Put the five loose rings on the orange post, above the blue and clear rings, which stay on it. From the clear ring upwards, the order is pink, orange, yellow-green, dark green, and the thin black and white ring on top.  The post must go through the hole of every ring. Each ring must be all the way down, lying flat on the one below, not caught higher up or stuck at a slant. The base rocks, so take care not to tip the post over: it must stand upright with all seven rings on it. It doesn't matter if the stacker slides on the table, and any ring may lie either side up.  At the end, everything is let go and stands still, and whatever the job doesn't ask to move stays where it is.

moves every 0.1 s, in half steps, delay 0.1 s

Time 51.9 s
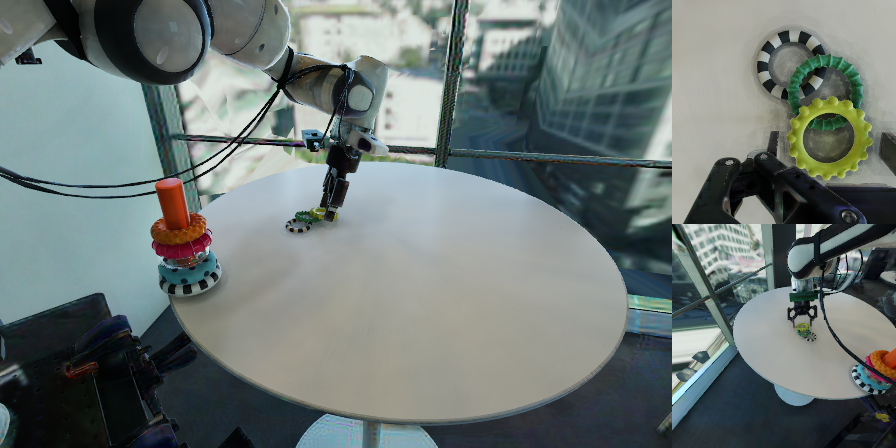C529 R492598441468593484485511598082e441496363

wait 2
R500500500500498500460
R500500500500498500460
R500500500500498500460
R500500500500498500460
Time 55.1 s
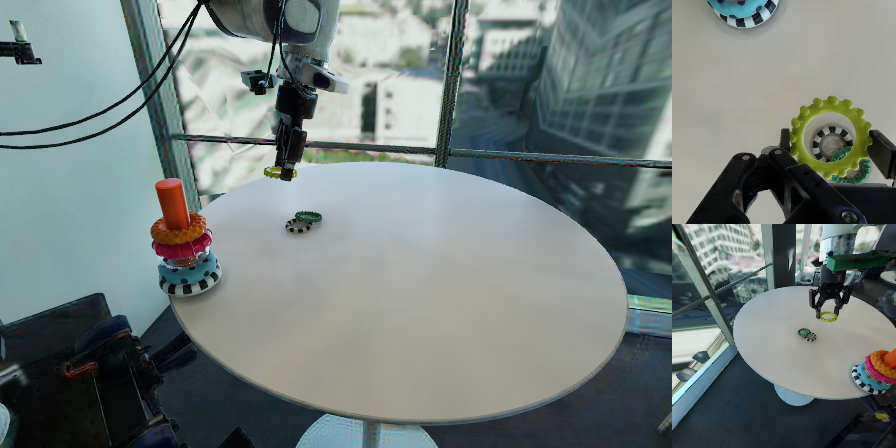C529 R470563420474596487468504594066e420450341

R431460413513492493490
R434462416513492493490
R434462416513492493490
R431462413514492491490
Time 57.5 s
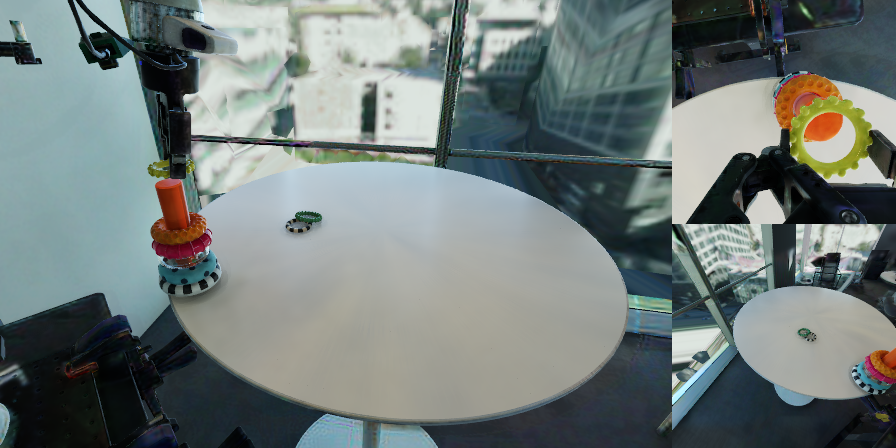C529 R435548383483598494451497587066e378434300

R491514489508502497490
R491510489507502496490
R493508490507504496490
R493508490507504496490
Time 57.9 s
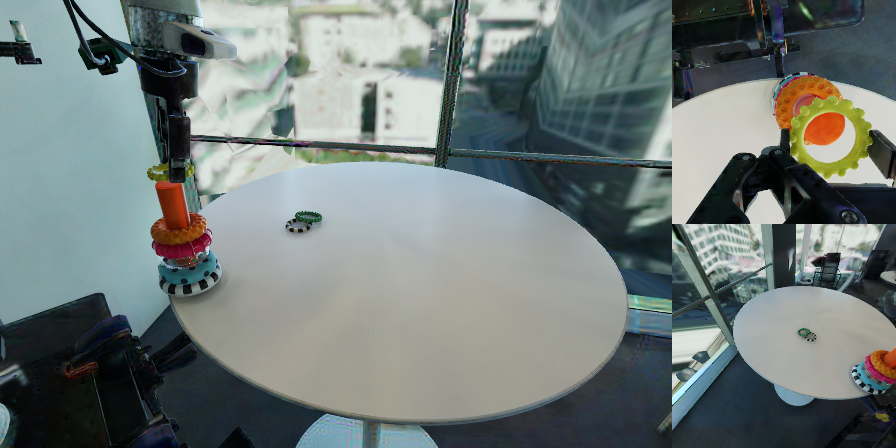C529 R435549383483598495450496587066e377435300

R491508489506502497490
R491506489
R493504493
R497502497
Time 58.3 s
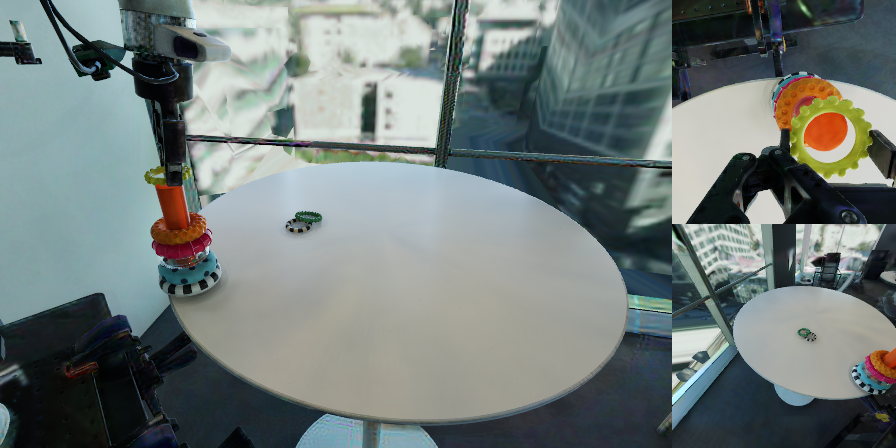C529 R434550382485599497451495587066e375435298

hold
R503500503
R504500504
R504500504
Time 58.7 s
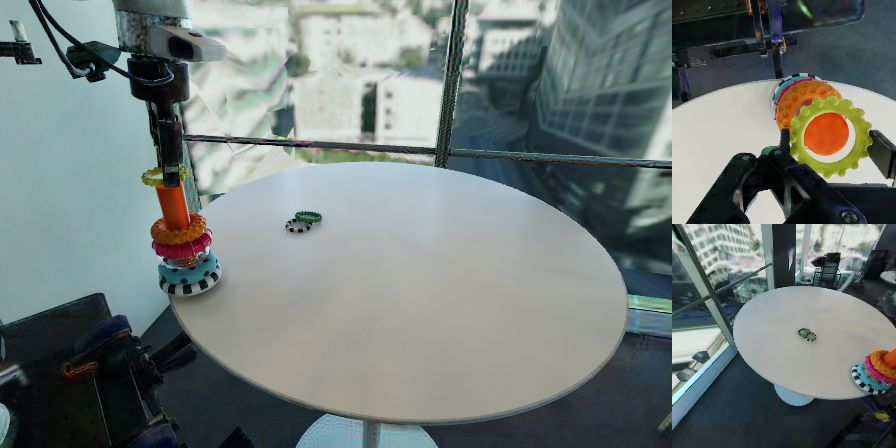C529 R434550381485599498451495587066e374435296

R504500504
R501500504
R501500504
R501500504
R501500504
R501500504
R501500504
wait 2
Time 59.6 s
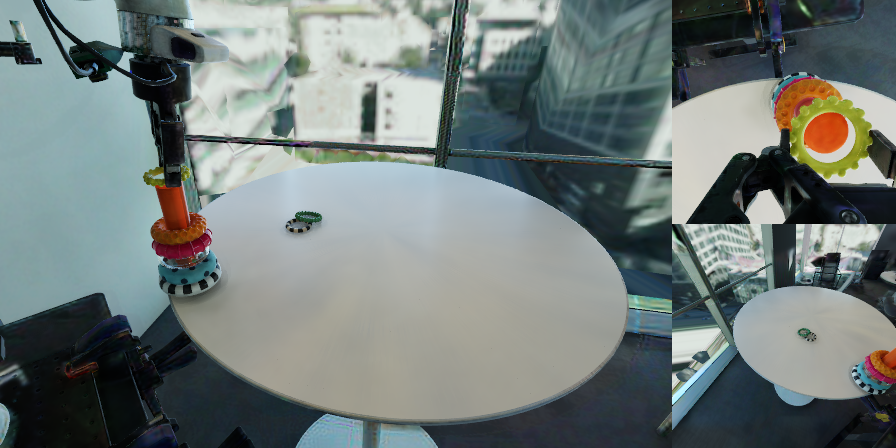C529 R434550382485599498451495587066e375435297

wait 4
R499504499
R499510499
R499514499
R499518499
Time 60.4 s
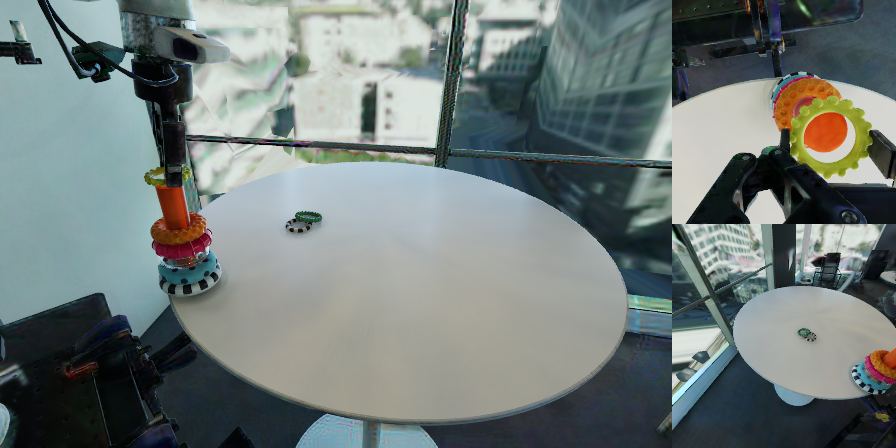C529 R434550382484599497451495587066e376435298

R500522500
R500522500
R500524500
R500526497
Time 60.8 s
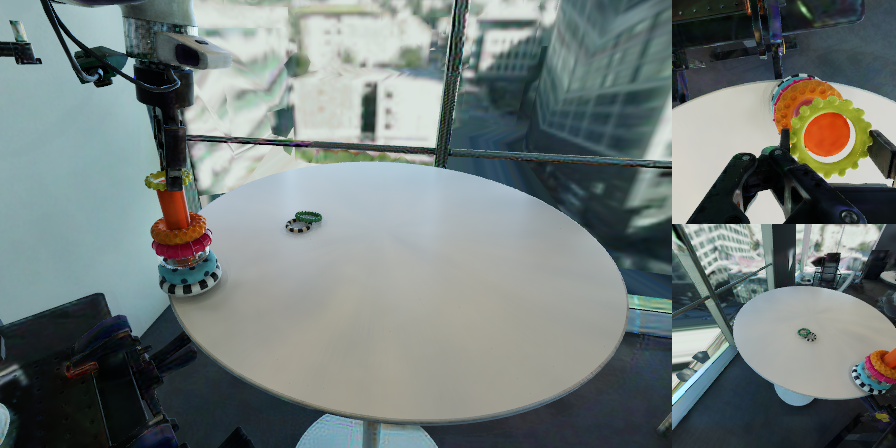C529 R434552382484599497451495587066e377435299

R499526496
R499528496
R499528496
R499526496
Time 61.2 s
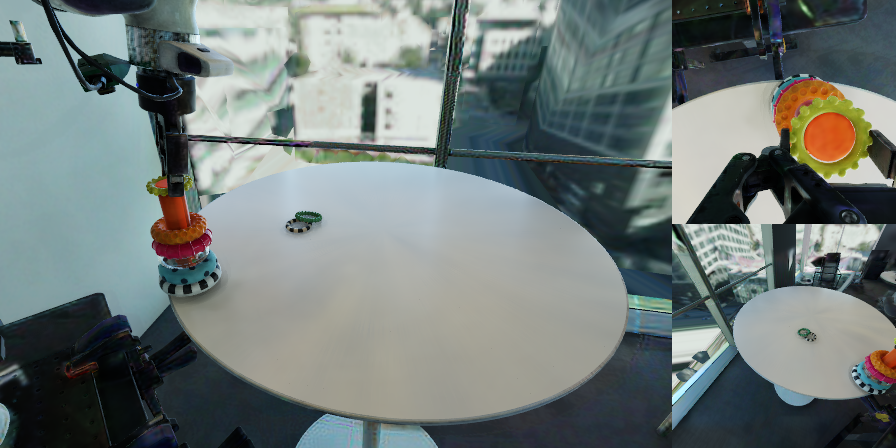C529 R434554382484599496451495587066e378434300

R499526496
R499528496
R497526497
R497526497
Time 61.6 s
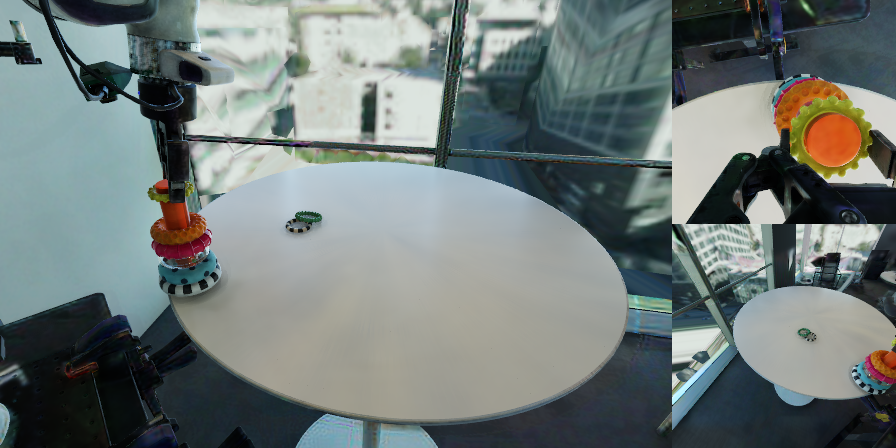C529 R434557382484599496451495587066e379434301

R497528497
R497526497
R497526497
R497528497
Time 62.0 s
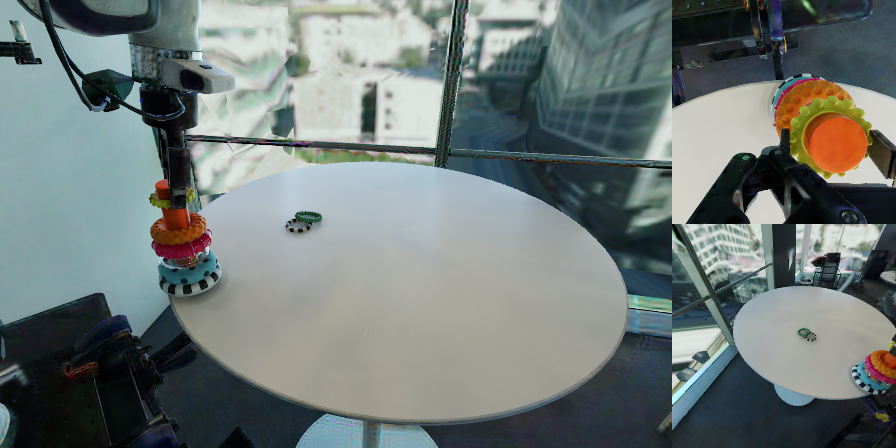C529 R434559382484599496452495587066e380434302

R497526497
R497526497
R497528497
R497524497
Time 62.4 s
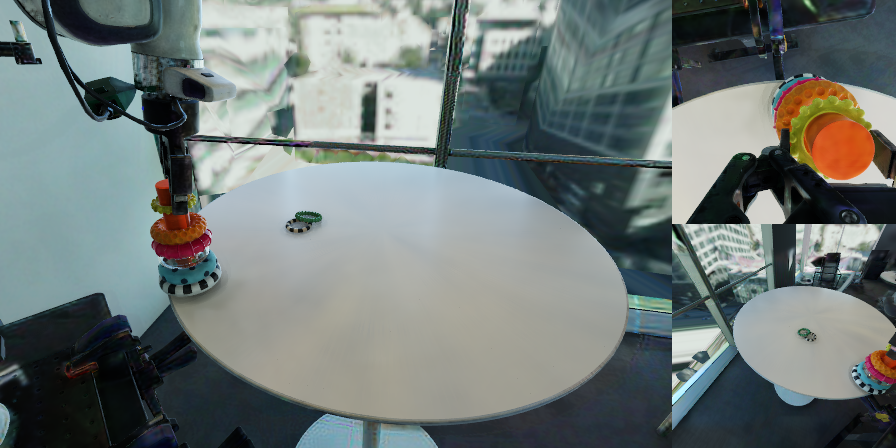C529 R434562382484599496452495587066e381434303

R497524497
R497524497
R497524497
R497524497
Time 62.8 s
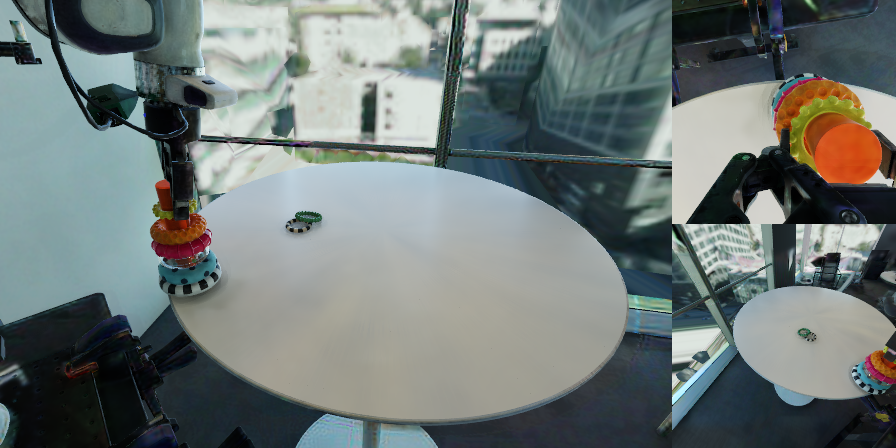C529 R434564382484599496452495587066e382434305

R497520497
R497516497
R497512497503500497517
R497508497503500497517
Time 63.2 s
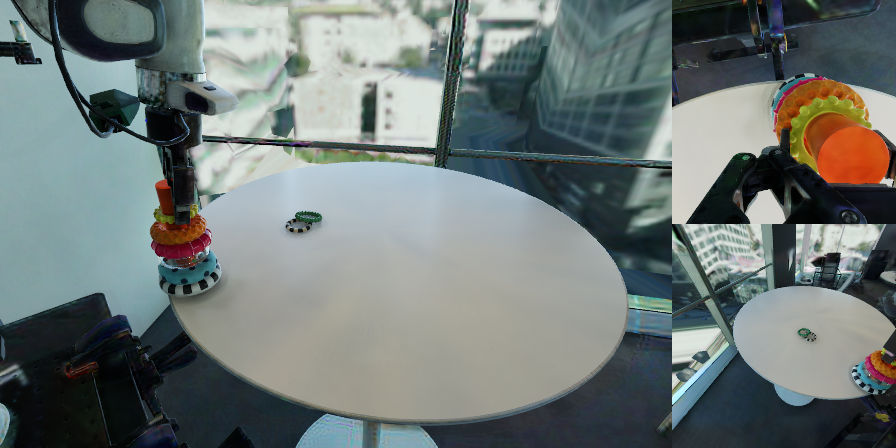C529 R434566382483599496452495587066e383434305

R496506496503500497517
R497504497501500499511
hold
R500496497
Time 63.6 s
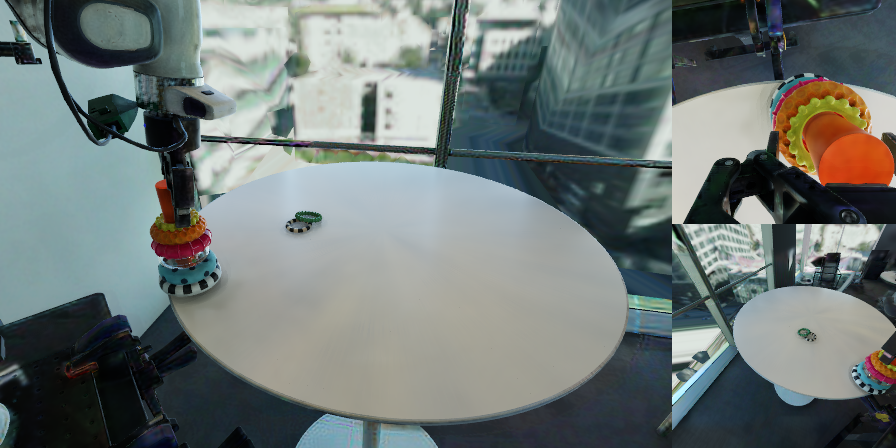C529 R433567382484599497452495587083e383434306

R501496499
R503496497
R503496497
R503496497
R501496496
R501498496
R500498497
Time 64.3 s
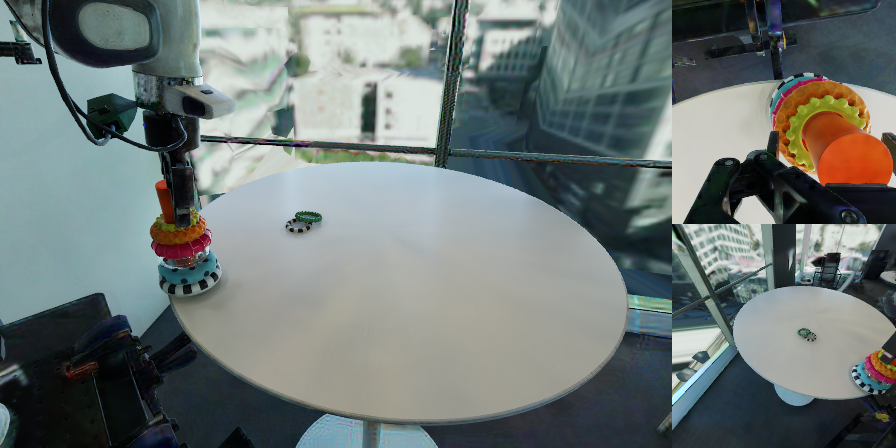C529 R434567382485599498452494587083e383434305

hold
hold
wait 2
R506484503499500501494
R511470505500500500494
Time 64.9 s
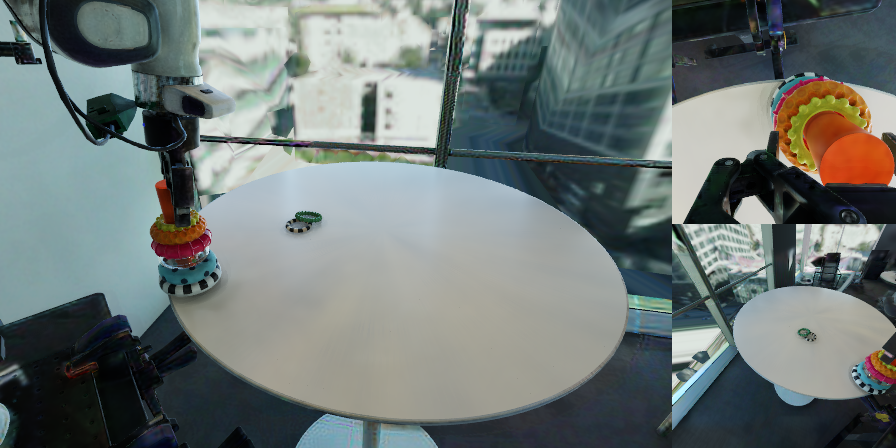C529 R434567381485599498452494587081e382434305

R536464523499498501495
R557462542
R566470547496496501500
R573494557492490503500
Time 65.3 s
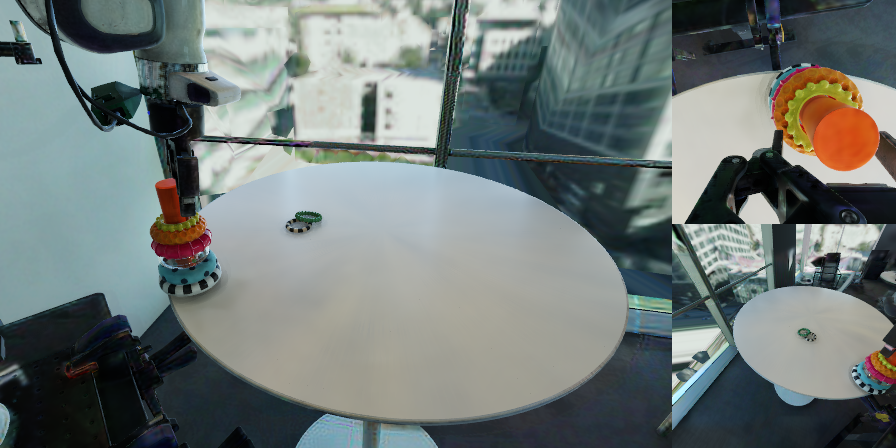C529 R438561385485599500452493587076e383434306

R576518565489486503500
R579536574486484506500
R567538563486486506500
R569544567486486506500
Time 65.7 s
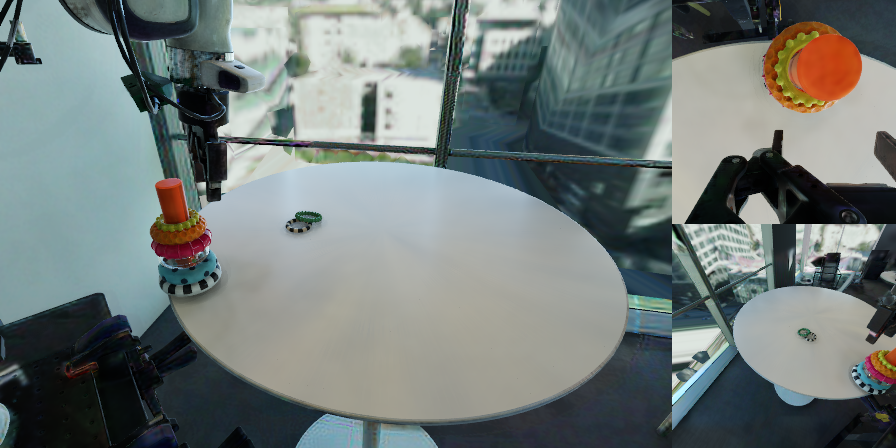C529 R445561392485599498447494585076e390434312

R572546570486484506500
R575546575486480506500
R563542564487484504500
R566546567487482504500
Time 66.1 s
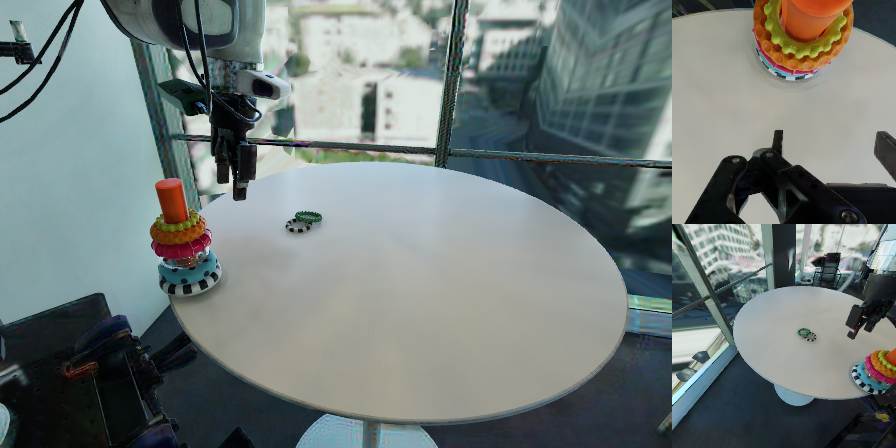C529 R452565401483598494442495581076e401437323

R568548568486482503500
R572550575485478504500
R562546566486482503500
R562550571486482503500
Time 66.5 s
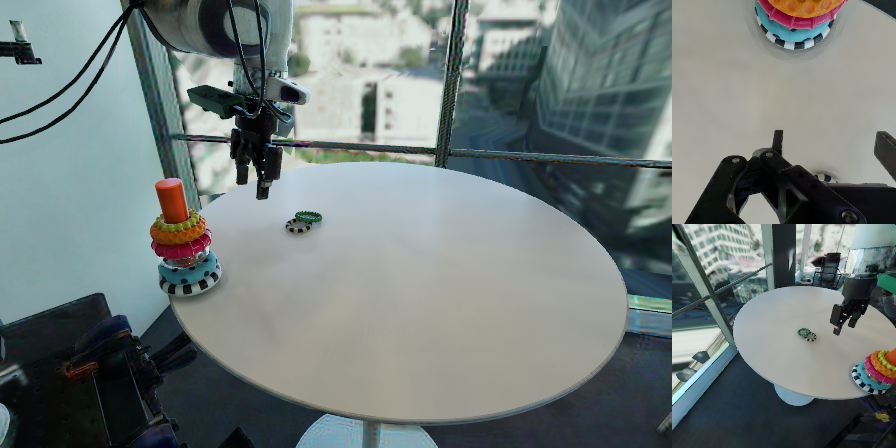C529 R460569410481598489435496576076e411443333

R563554573484480502500
R568558580484478502500
R556552568486482500500
R559558571486482500500
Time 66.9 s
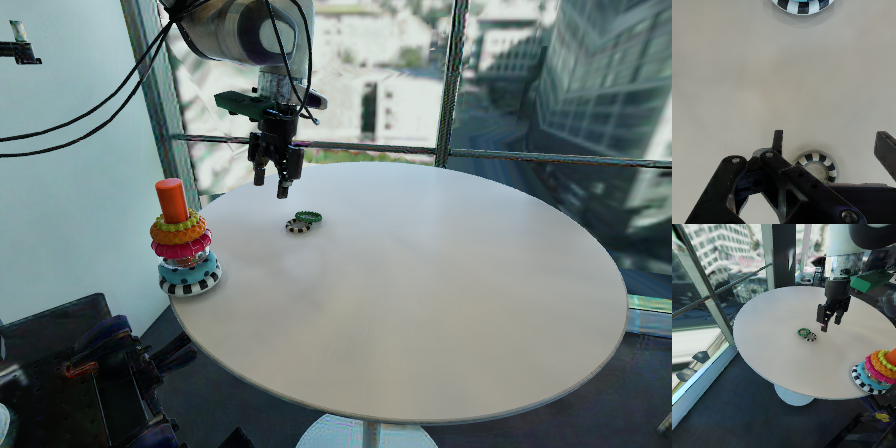C529 R467573419480597485429497570076e420450342

R562560571486482500500
R568560577484482499500
R559556566486484497500
R558558561486486497500
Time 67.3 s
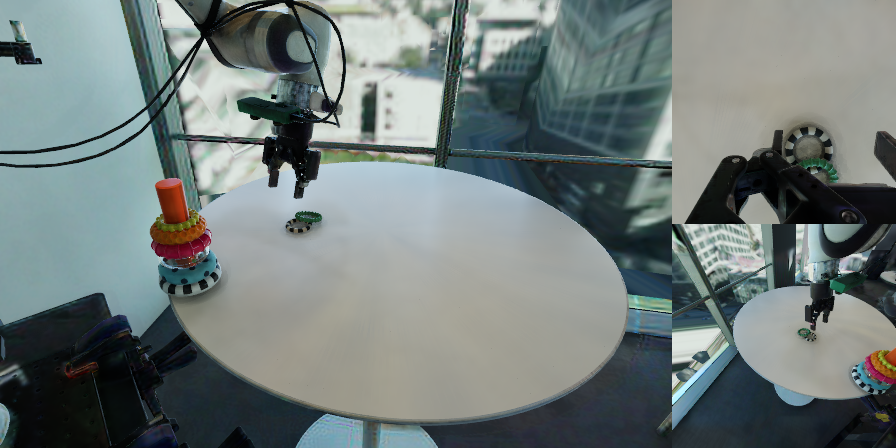C529 R473578428480596481424497565076e427460349

R552558553487488496500
R549554547487490496500
R546550542489490495500
R540546536489490495500
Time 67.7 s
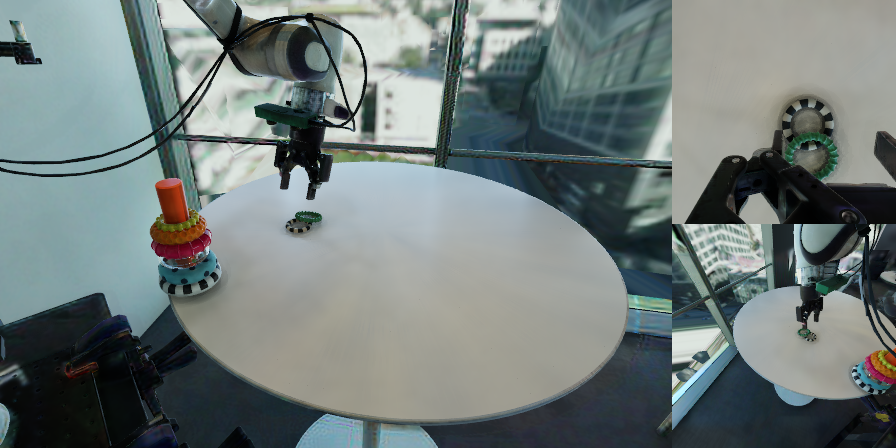C529 R477581434479595479422497562076e431468355

R534540528489492495500
R531538522490494493500
R527538518490494493500
R527538515489494492500
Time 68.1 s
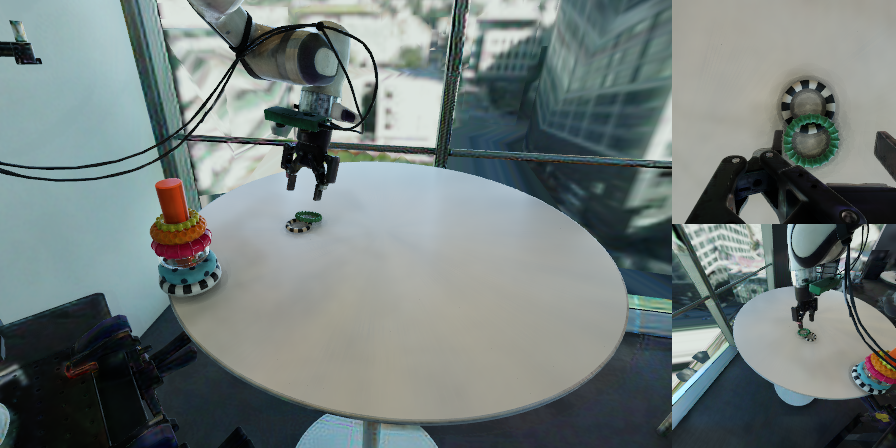C529 R480584438478595478420496560076e433475359

R526538514489496492500
R526538514489496492500
R521536510490496490500
R520532505490496490500
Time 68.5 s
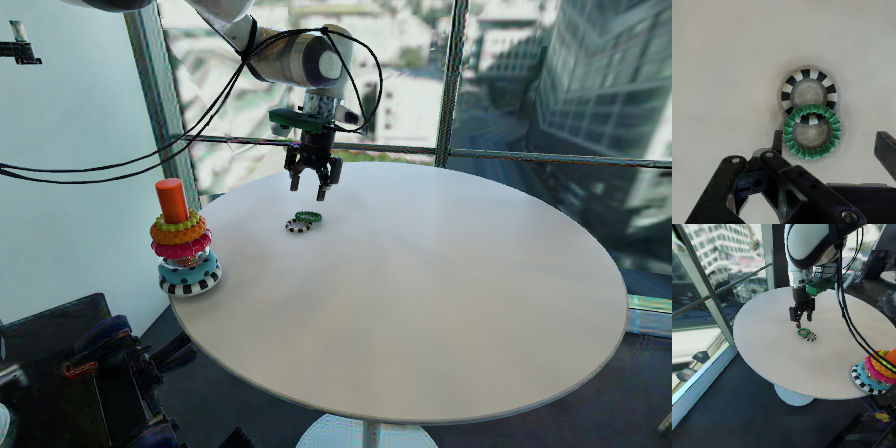C529 R482585440478595478420496560076e434478360

R516530501490496490500
R514526500489496492500
R514526497489496492500
R514526497489496492500
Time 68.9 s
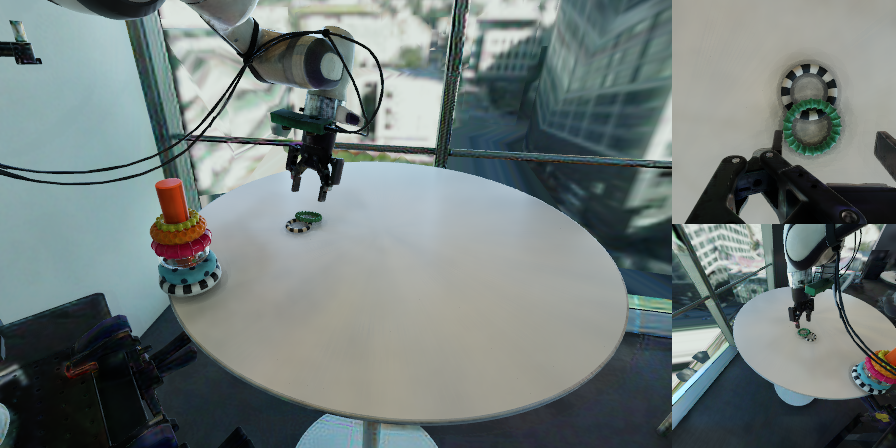C529 R482586440479595477420496560076e435480361

R511526500491496492500
R506520503494498494500
R504508501
hold
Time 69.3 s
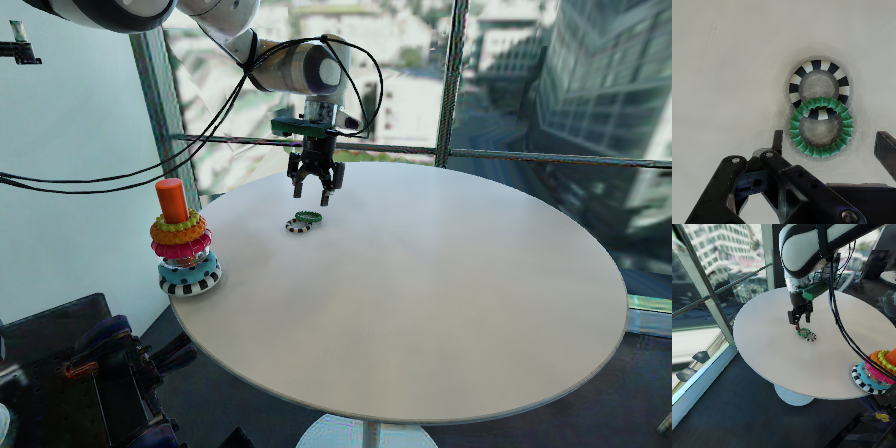C529 R483590441483595473418501557076e434483363

R504492499
R501492499
R497496497
R494498497
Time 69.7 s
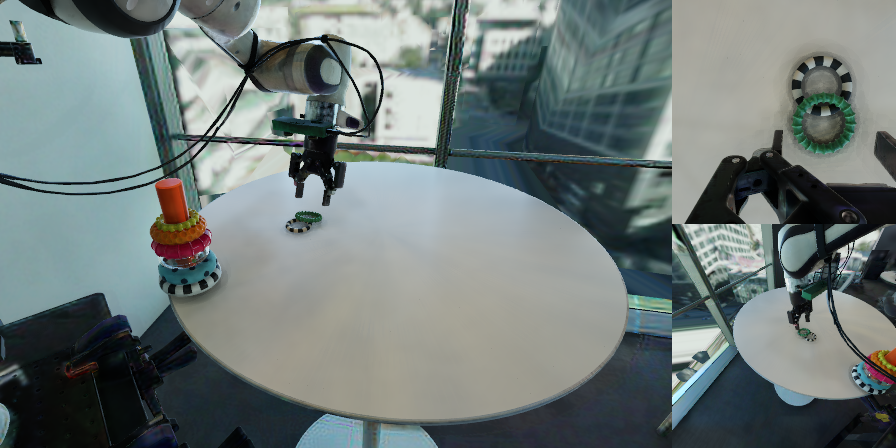C529 R484589441483595473419502558076e434484364

R496500496
R496500496
R496500496
R496500496
R494500497
R494500497
R494498497
R496498499
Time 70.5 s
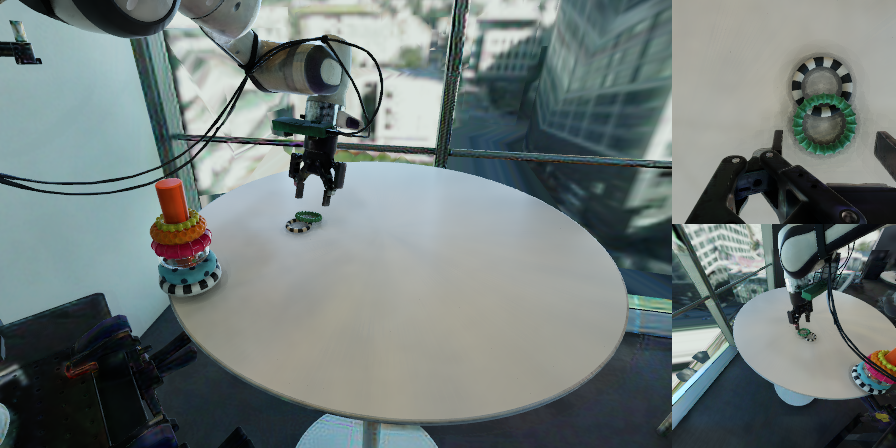C529 R484590440483595473419502558076e434484364

R497496500
R499496499
R500496500
hold
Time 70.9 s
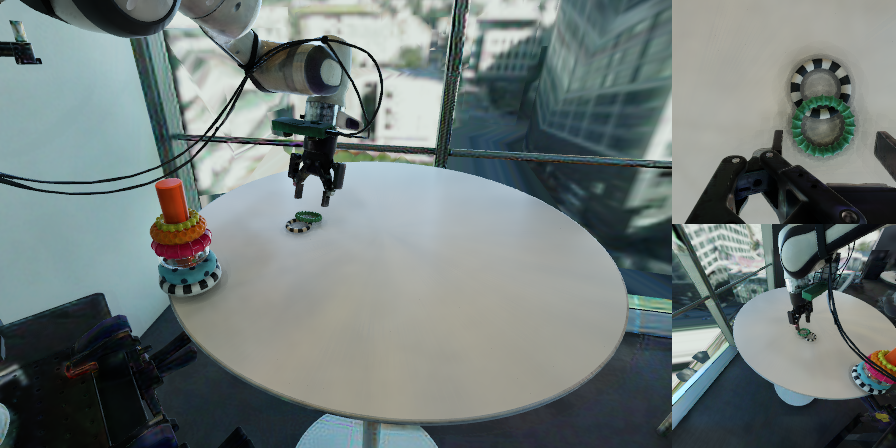C529 R484589440482595473419501558076e434484364

hold
hold
hold
hold
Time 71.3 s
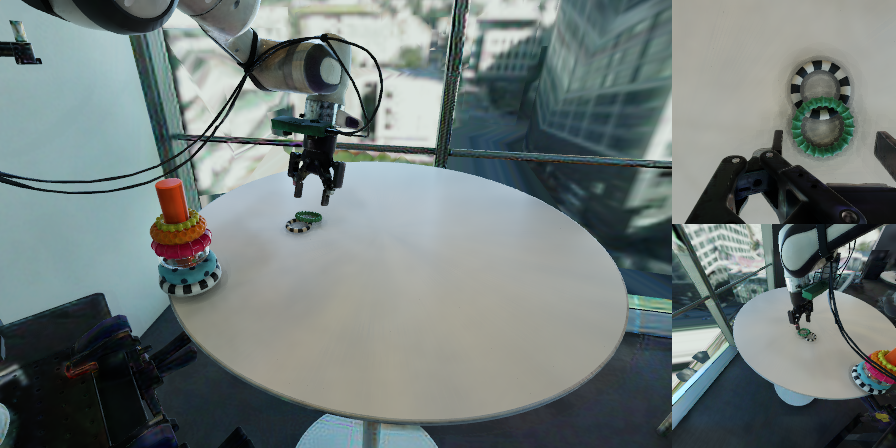C529 R484589440482595473419502558076e434483363

hold
R499512499499500501500
R494522494497500503500
R493530493494500506500
R494536494493500504500
R496536496492500506500
R499530499494500506500
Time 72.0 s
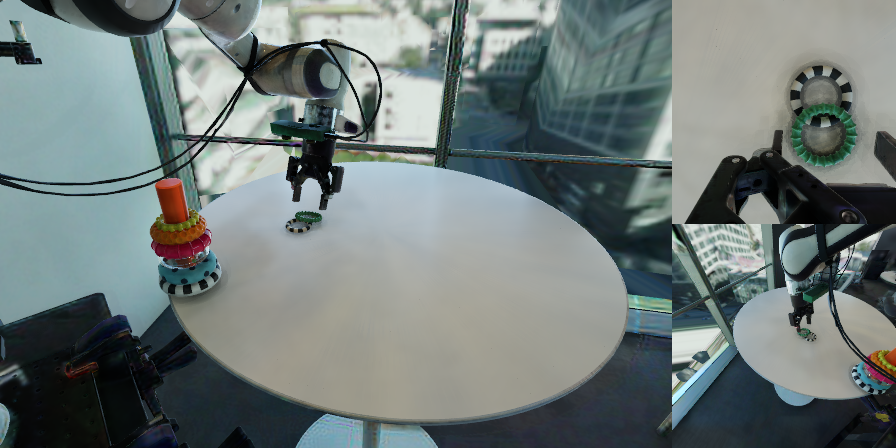C529 R482592439481594471419501558076e434484364

R501526501496500504500
R503524506
R504522507
R504524507
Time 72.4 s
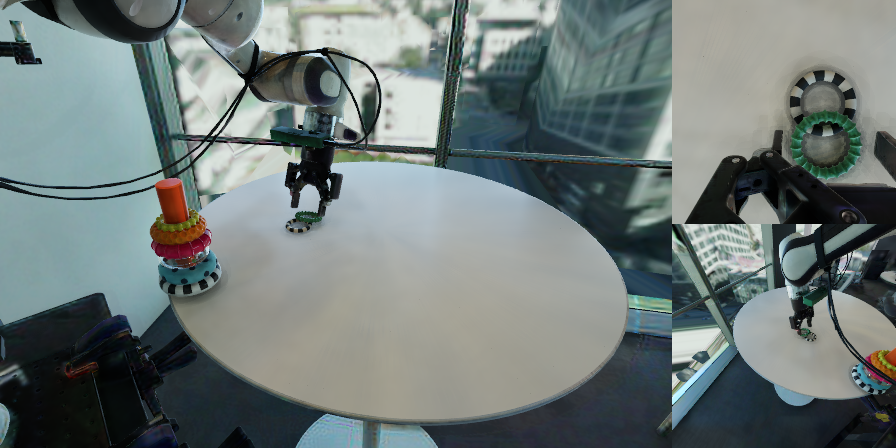C529 R481595437480593470419501558076e435485364

R506526508
R507522510
R509518511
R509514511
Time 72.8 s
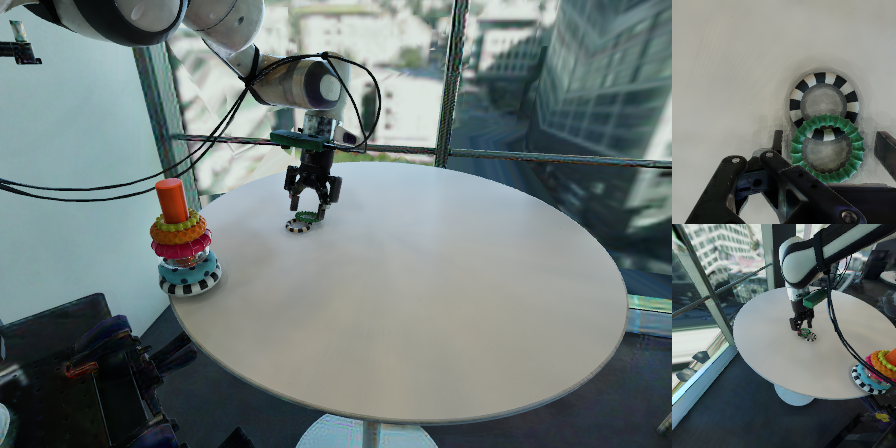C529 R481596437479593469419501558076e435486364

R510512513
R510512513
R510510513
R510506513
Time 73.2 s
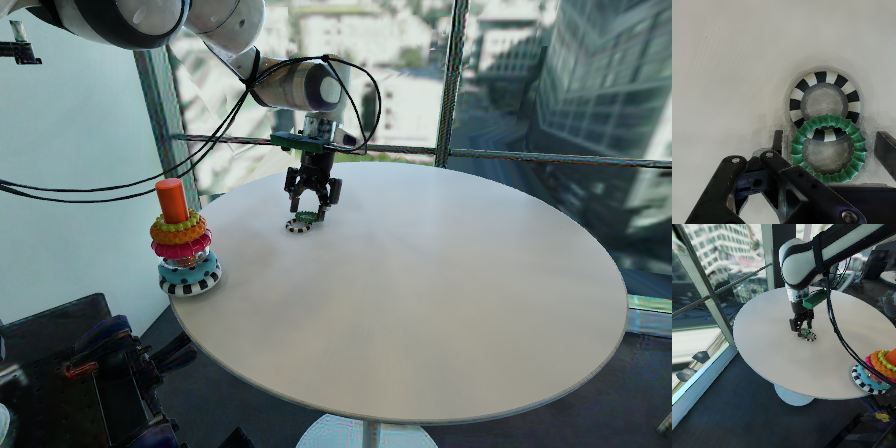C529 R481598437479593469419501558076e435488365

R507500510
R504494507
R500492503
R497492500
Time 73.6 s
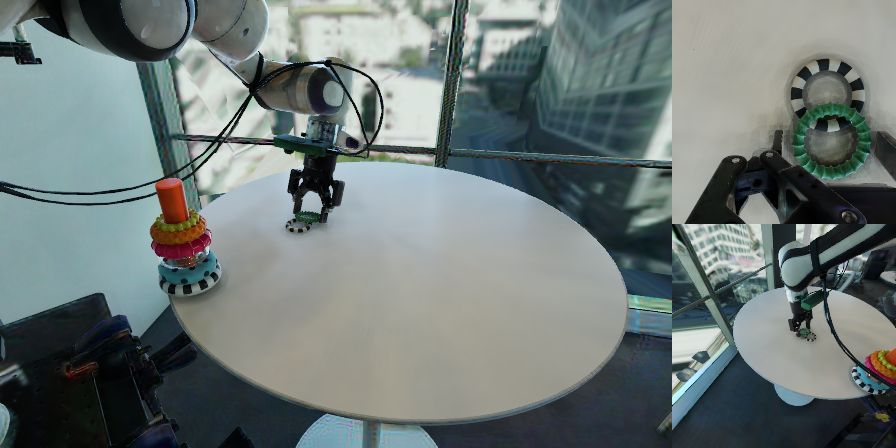C529 R483599438479593470419501559076e436490365

R496494499
R494498497
R497500497
R499500496
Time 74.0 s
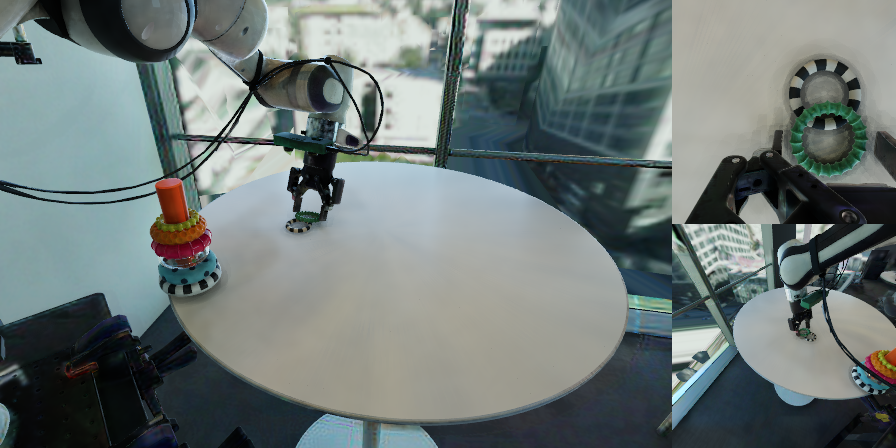C529 R482598439479593469419501559076e436490365

R500500494
R501500496
R501500496
R500500494
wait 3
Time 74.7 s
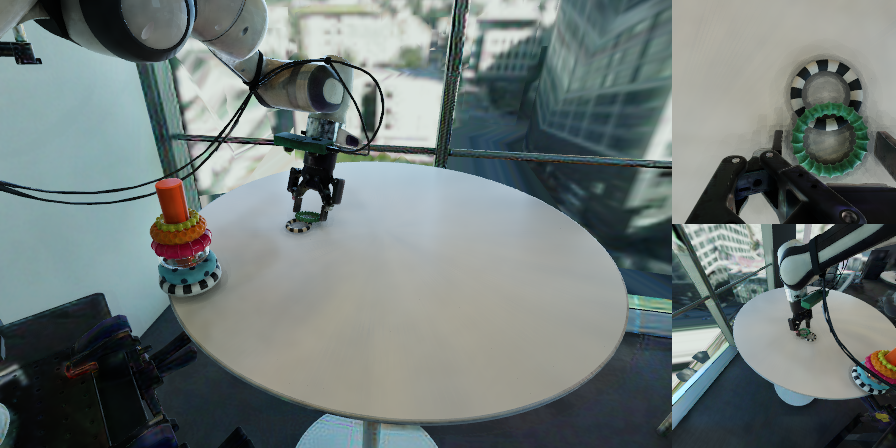C529 R482598438479593469419501558076e436490365

hold
hold
hold
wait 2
R499496501500502500460
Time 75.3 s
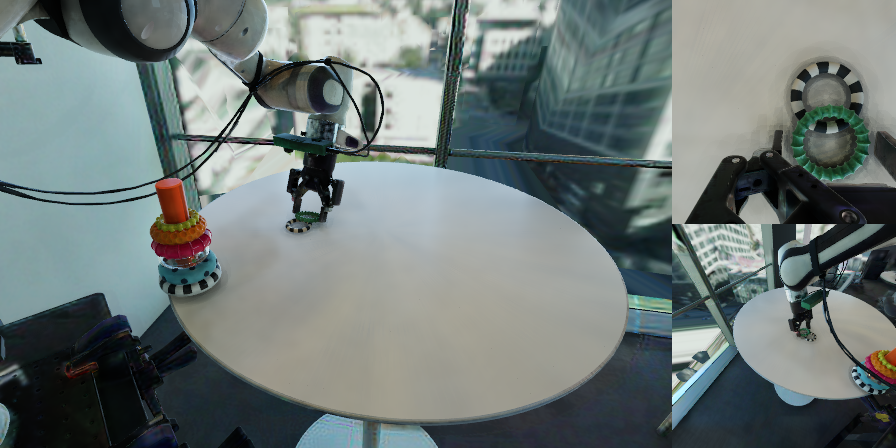C529 R482598438479593469419501558076e436490365

R499496501500502500460
R499496501500502500460
R499498501500502500460
R500500500500502500460
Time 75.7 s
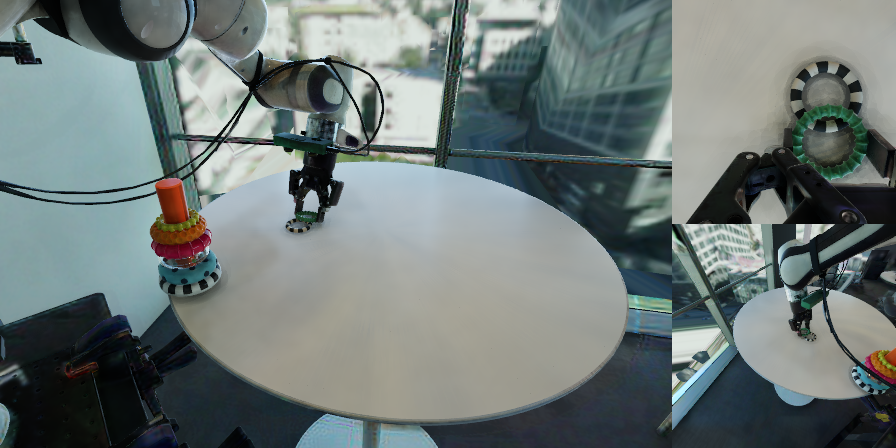C529 R482598438479593469419501558062e435490365

R500500500500500500460
R500500500499500499460
hold
hold
hold
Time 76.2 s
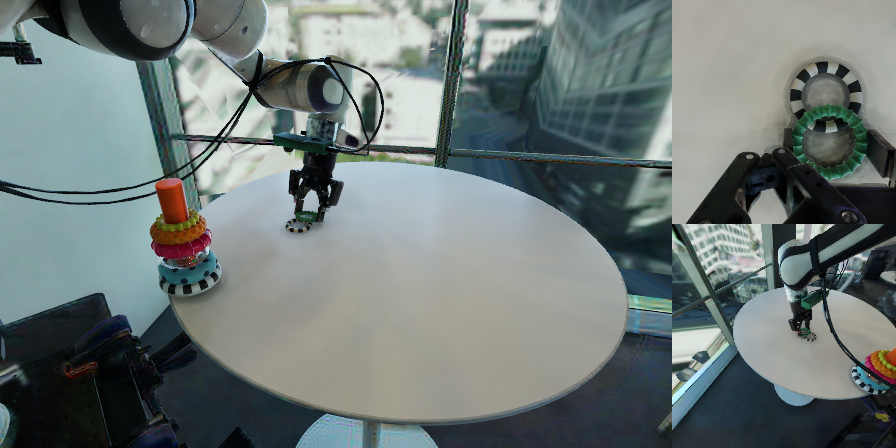C529 R482598438479593469419501558062e435489365

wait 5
R500484500
R499466499
R488434486
R477408472501500499490
R454390447504500499490
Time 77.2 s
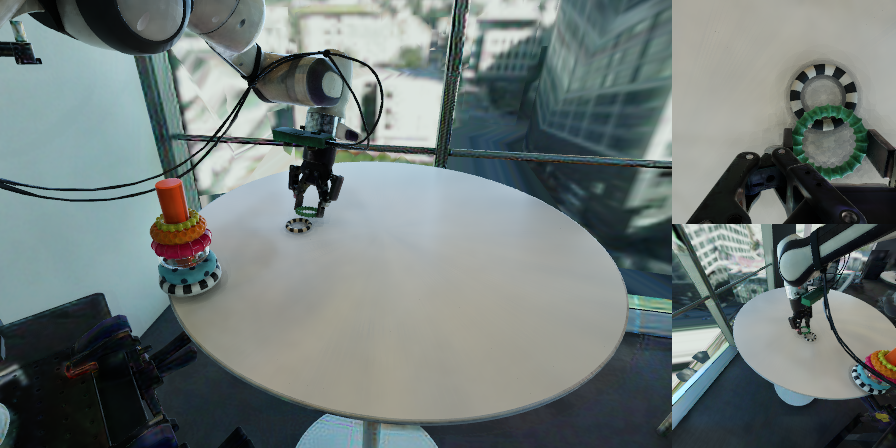C529 R482592438480593469419502558062e434484363

R435380423506502497490
R419384405508502497490
R409392393511502497490
R401404384514502497490
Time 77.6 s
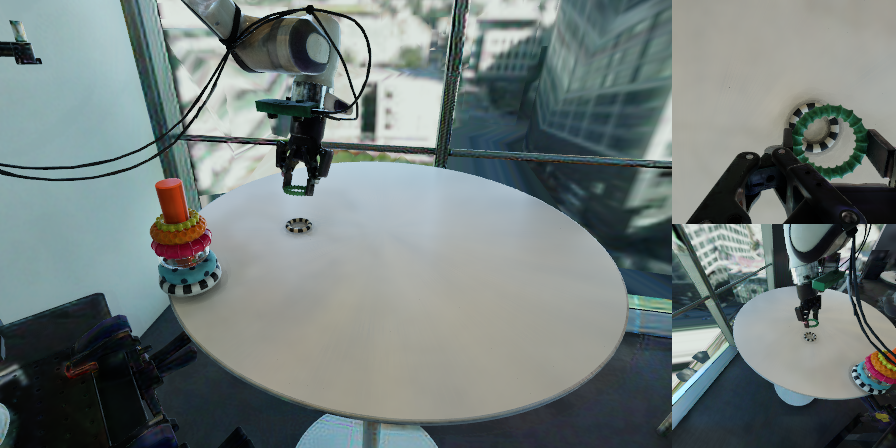C529 R475575429482594470419503558062e427466355

R396412380515500496490
R395418379517500494490
R393422380517498491490
R405430394517498491490
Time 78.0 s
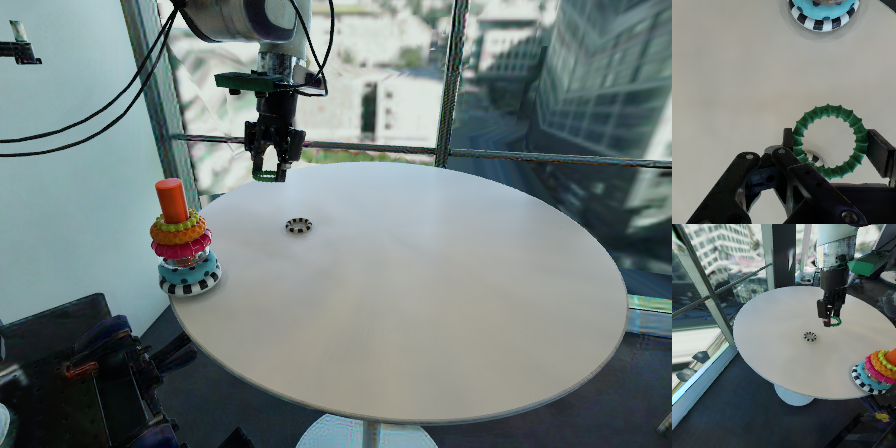C529 R461562414483595475420502560062e414447339

R416440405515496493490
R428446419515496493490
R452464446513496496490
R457468450513494496490
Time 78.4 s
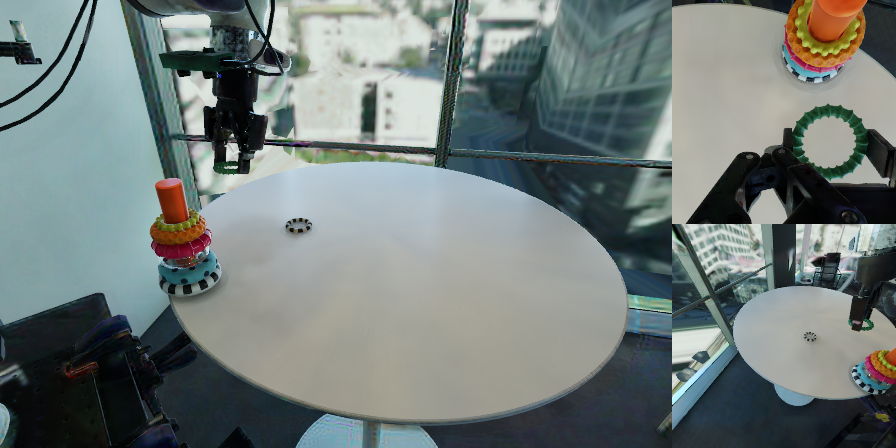C529 R450553400486597479420502561062e400437323

R457468453513494496490
R451464447513494496490
R464470462513494496490
R463474461513494496490
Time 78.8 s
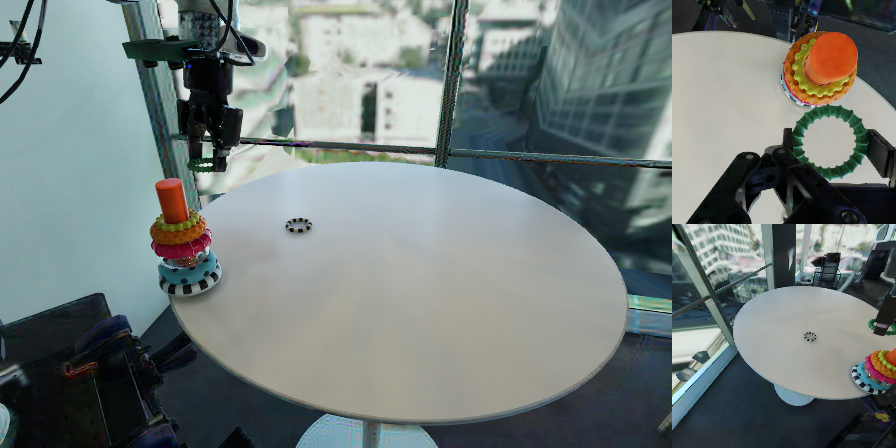C529 R443549392486597481421501561062e390434313

R464480462511492494490
R464486462510492496490
R473490474510492496490
R477496483510494496490
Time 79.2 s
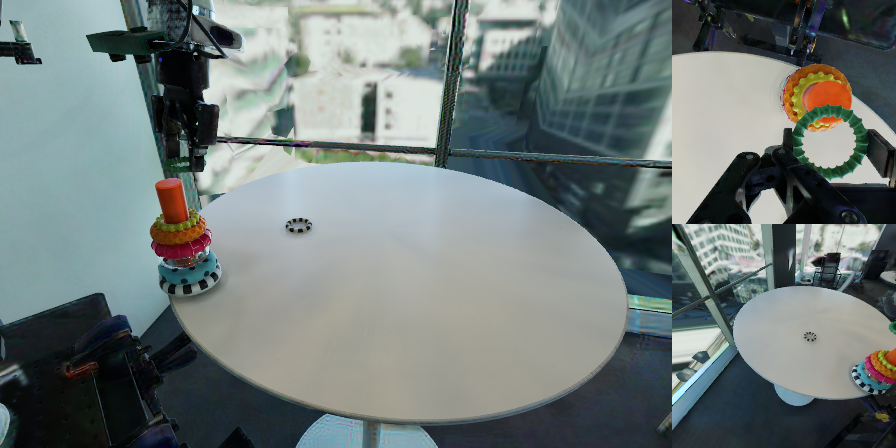C529 R437547384487598483421500561062e383434305

R481502490508494494490
R486506495507492496490
R487508499507492496490
R489506503508492497490
